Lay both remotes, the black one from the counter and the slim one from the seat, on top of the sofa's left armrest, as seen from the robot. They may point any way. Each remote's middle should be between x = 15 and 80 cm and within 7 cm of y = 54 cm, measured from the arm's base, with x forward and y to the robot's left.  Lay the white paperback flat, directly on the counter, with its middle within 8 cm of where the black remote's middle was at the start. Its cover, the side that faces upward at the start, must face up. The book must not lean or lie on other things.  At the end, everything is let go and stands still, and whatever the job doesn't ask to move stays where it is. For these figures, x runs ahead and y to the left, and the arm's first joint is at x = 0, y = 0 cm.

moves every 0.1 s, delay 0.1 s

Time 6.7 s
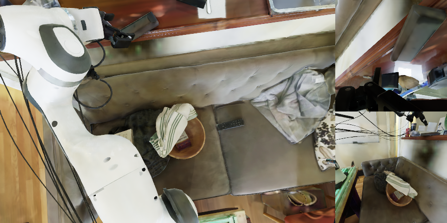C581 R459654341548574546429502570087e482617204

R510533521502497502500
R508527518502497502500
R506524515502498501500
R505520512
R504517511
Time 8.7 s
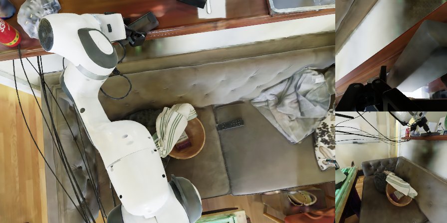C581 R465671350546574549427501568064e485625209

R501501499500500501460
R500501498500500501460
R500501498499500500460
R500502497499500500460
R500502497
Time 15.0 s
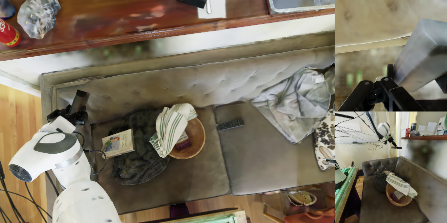C581 R398711283505577564400503505058e477600186

R460514502504490503490
R456518500504489503490
R463513503504491502490
R461515502504491502490
R459515501504490503490
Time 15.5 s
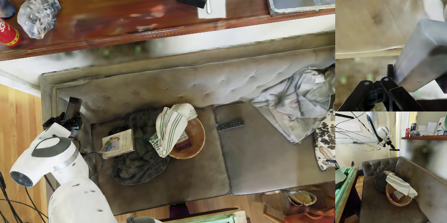C581 R389719279501577564400502498058e473605188

R455518499504489503490
R462513502504491503490
R461515502504491503490
R459516501504490503490
R455519499504489503490
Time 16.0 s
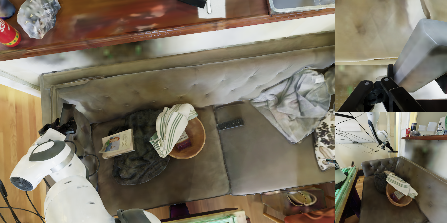C581 R378728274495577564401502489058e467612190

R461514501504491503490
R461518501504491503490
R461521501504492503490
R461524501504491503490
R462531501504493503490
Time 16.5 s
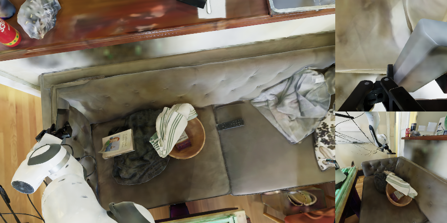C581 R369738269490577563402502482058e461620191

R464533503504494503490
R467532505504495503490
R473520508504496503490
R477516510504496503490
R480511512504496503490
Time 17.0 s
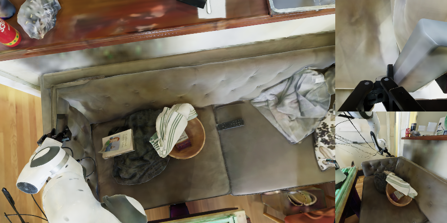C581 R363751266489577563402502479058e456629192

R482510512504496503490
R483508511504496503490
R484507510504496503490
R484505509504496503490
R484504509504496503490
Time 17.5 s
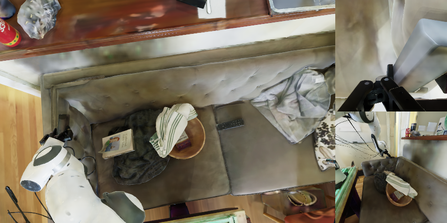C581 R363757266489577563402502480058e454634193

R485503509504496503490
R485503509504496503490
R486503509504496503490
R486502508503496503490
R487502508503496503490
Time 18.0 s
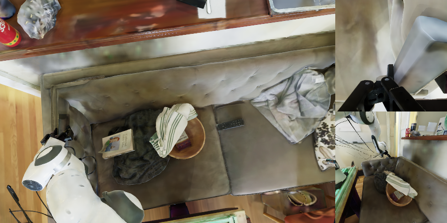C581 R362759267489576564402502480057e453636193

R487502507503496503490
R487502507503496503490
R488501507503496503490
R488501507503496503490
R490502506502497502490
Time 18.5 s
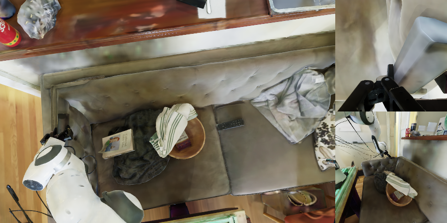C581 R361758268486575564402501478056e453637193

R492502503
R495502501
R498502500
R499502499
R500502498
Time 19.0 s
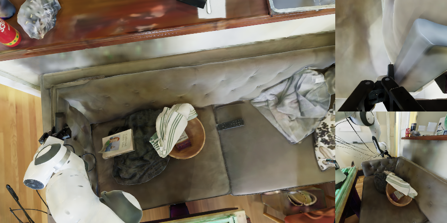C581 R359758269485574565403500477056e452639192

R501502498
R501502498
R501502498499499500518
R501502498499499500518
R501502498499500500518
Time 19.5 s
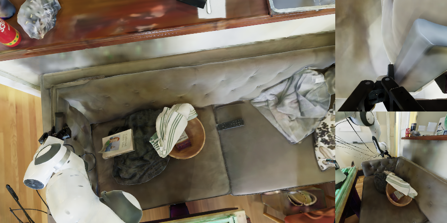C581 R358759269484574565403500477063e452639192

R502500499500500500511
R501496500
R500493501
R500494501
R501494500
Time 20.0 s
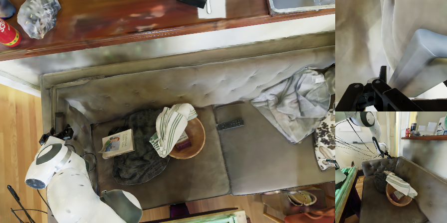C581 R358760269484574565403500476074e452640192

R502496499
R502496499
R502497498
R503498498
R504486493
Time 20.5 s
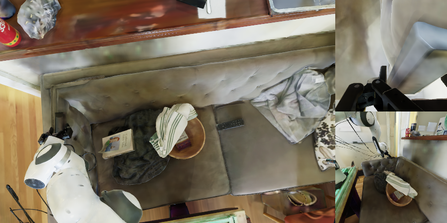C581 R358759269484574565403499476074e452639192

R505473488
R521461484495498497495
R538454482490496495495
R552466485485495493500
R561479489483493491500
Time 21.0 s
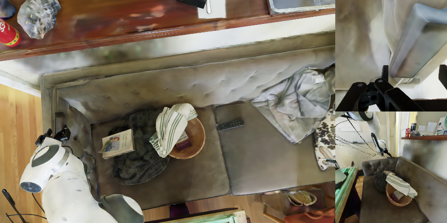C581 R363748266484577561403500474069e457629192

R563492491482493491500
R547500491486494493500
R542503490486493494500
R540503490485493493500
R543502492483492493500
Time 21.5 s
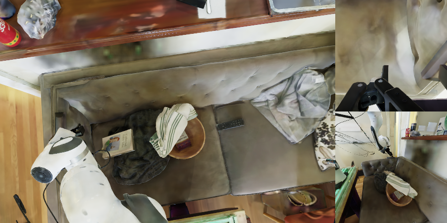C581 R381746266487587548405503469069e468618196

R533499495487493495500
R536498496487493495500
R538499496486493495500
R543500495484492494500
R535499496488493495500
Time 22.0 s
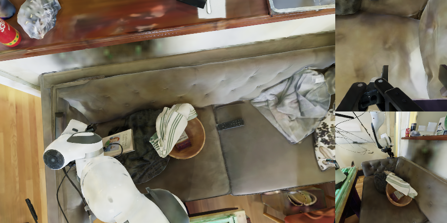C581 R397748266490595531408503461069e480615201

R538498497488493494500
R541499496488493493500
R545498495486492493500
R536497496489493494500
R538497497489492495500
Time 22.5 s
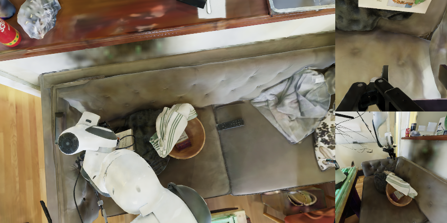C581 R410748266494598519411503455069e490613204

R540498497489492495500
R544498496488491495500
R535496497490493496500
R536496498491492496500
R538496497491491496500
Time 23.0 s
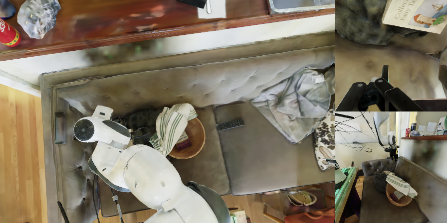C581 R427749267498600509415503447069e500612205

R543496497491490496500
R534495497492492498500
R536495498493491498500
R538495498493491498500
R543495498492489498500
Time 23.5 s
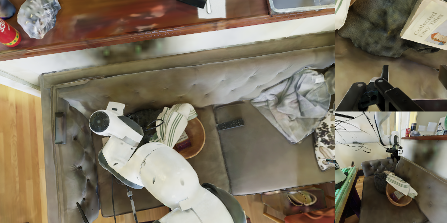C581 R441750268501600503420503440069e507610205

R534494498493491499500
R535494498494491499500
R536494498495490500500
R541495498495489500500
R533494499496491500500
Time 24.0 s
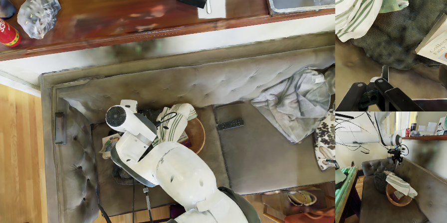C581 R456751269504600499427502431069e514609204

R535494500497491501500
R536494500497490501500
R540495501498488501500
R531495502498490502500
R533496503499490502500
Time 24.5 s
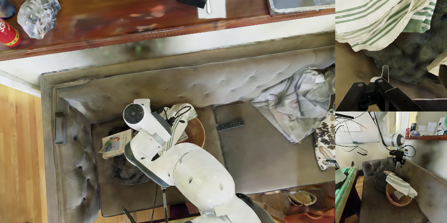C581 R472752269505600496434501425069e521607202

R535496505500489503500
R540497506500488503500
R532496506501490503500
R535497506501489502500
R537497507501488502500
